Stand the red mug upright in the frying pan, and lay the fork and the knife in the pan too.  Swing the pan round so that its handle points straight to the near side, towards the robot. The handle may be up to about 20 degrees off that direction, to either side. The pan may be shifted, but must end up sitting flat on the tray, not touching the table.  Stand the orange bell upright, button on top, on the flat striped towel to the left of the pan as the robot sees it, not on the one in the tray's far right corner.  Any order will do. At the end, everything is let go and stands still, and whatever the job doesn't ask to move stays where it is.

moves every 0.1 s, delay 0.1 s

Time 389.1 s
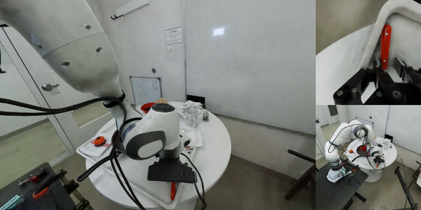C526 R501622327499600499401499515032e442465299

hold
hold
R500501500500500500468
R500501500500500500468
R500501500500500500471
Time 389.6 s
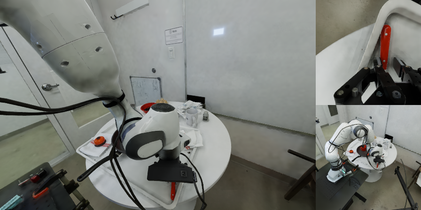C526 R501622327499600499401499515019e442465298

R500501500500500500481
R500501500500500500488
R500501500500500500488
R500501500500500500488
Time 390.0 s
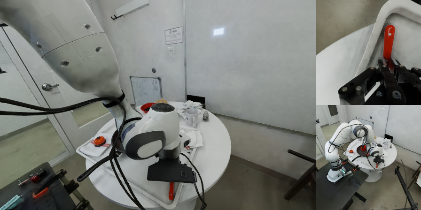C526 R501622327499600499401499515012e441464298

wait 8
R499497500
R499492499
R497479498
R496466497
R495443498500502501490
R494424499500504501490
R480425519500507501490
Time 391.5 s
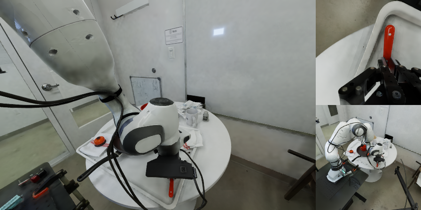C526 R501613327500600499401500516012e436458297

R464434540500508501490
R447457560500509502490
R438477572500508502490
R437490575500508502490
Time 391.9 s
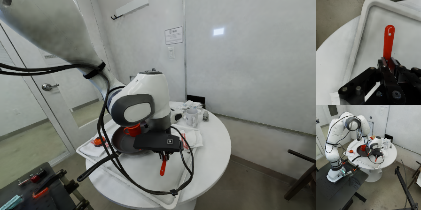C526 R494598338500600500403501523012e426449298

R440496574500509502490
R444497572500509501490
R448496572500509501490
R450499572500509501490
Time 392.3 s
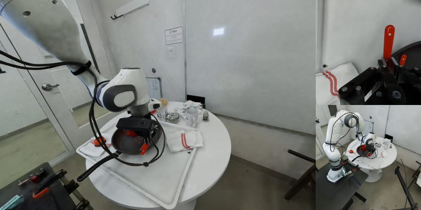C526 R473597364500600500405500532012e418447308

R453502573499509501490
R465520560499508501490
R476539547499506501490
R491554527499504501490
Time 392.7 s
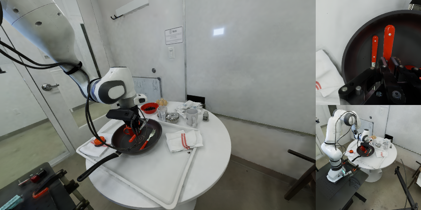C526 R457599382499600500408499539012e414450316

R504562515
R511556510
R513547509
R511534511
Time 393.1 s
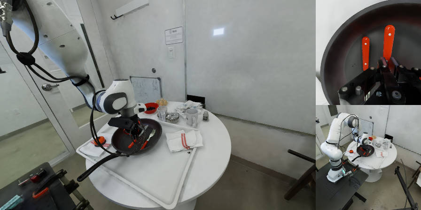C526 R456614383498600499409498542012e417459324

R509525512
R508515512
R507509511
R507505510
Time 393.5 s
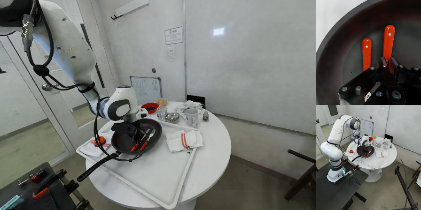C526 R456620384497600499409498542012e420464327

R506504509
R505503507
R504503504
R502503502
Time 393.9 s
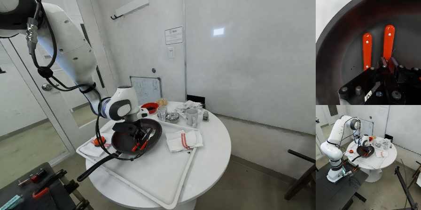C526 R458620386499600500409499541012e420465327

hold
hold
hold
hold
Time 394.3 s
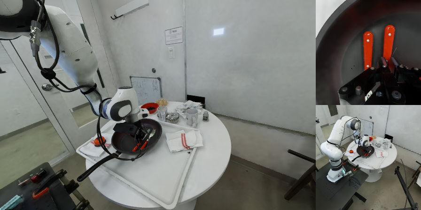C526 R458621386499600500409499541012e420466328

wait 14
R500498499500500500514
R500498499500500500514
R500499499500500500514
R499499499500500500506
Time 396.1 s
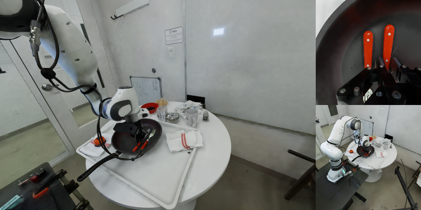C526 R458621386499600500409499541026e420465328

R499500498
R499500498
R499500498
R499500498
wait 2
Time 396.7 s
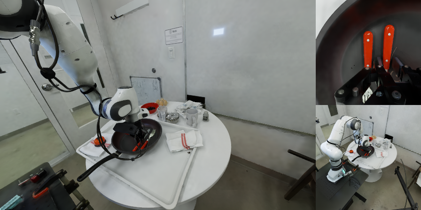C526 R458621386499600500409499541027e420465328

hold
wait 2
R500486500
R500472500
R500451500500500500505
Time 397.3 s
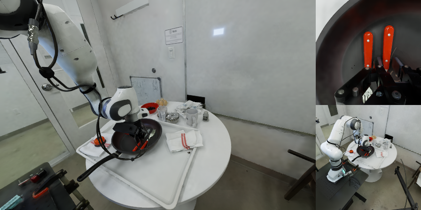C526 R458619386500600500409499541027e419463326

R499435499499500501505
R493420492498500501526
R488412486498500502522
R482422480498500502536
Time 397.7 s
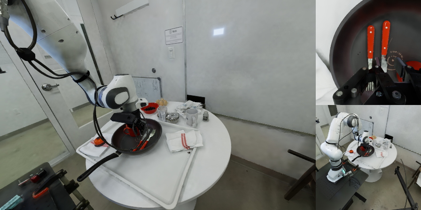C526 R460602387501600501409501541039e415454320

R478435476499500503526
R480461481499500503517
R484481486499500504507
R489495492499500504500
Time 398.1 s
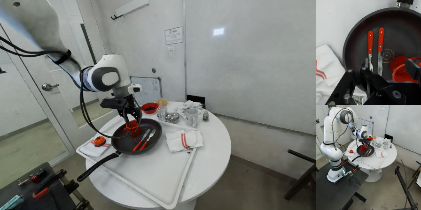C526 R457583382502600500409502541071e406442309

R492501497499500504500
R494502500499499504500
R496501502499499503500
R498500502
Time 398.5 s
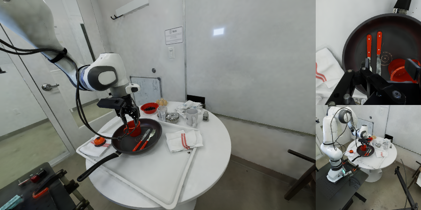C526 R455583380501600500409501542071e405441308

R500500503
R501499503
R502499503
R502500503
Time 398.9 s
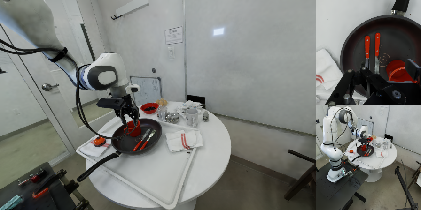C526 R454583380499600499409500541071e405441308

R502501502
R501502502
R501502501
R500502501
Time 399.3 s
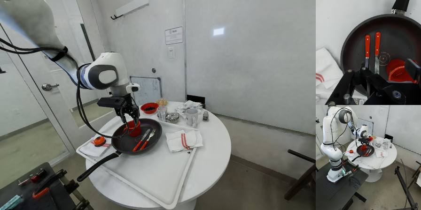C526 R455582381499600499409500541071e405441308

R500502501
hold
hold
hold
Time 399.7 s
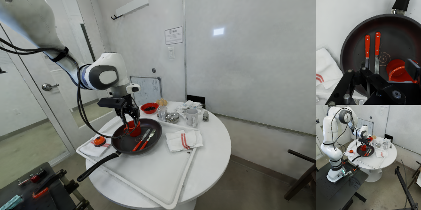C526 R455583381499600499409500541071e405441308

hold
hold
hold
hold
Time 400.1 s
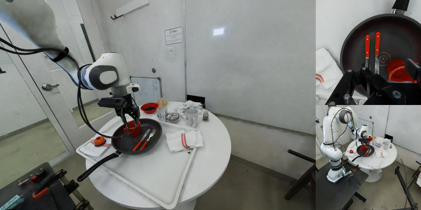C526 R455583381499600499409500541071e405441308

hold
hold
hold
hold
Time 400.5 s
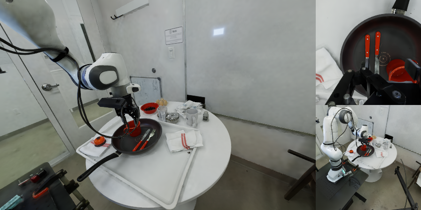C526 R455583381499600499409500541071e405441308

hold
hold
hold
hold
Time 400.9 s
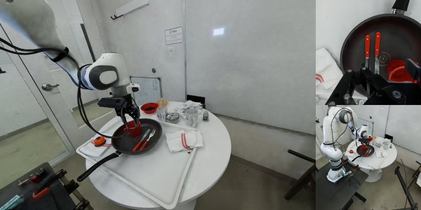C526 R455583381499600499409500541071e405441308

done
